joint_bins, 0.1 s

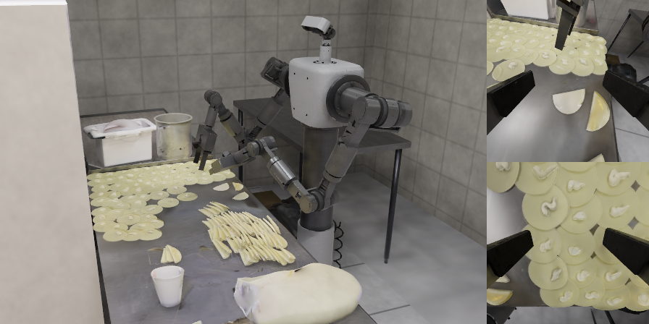R joints 121 -71 -81 -115 22 130 2, 406 -425 62, 29 1 -96, -1 -100 -1, 94. L joints -100 -111 160 -94 -9 60 2, 353 -240 97, 15 -83 -54, -97 -23 7, 94. Camera 942 1679 862, -32 -88 -34, -94 34 0

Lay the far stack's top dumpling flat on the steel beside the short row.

128 128 128 128 128 128 128 255 129 128 129 128 130 128 127 255
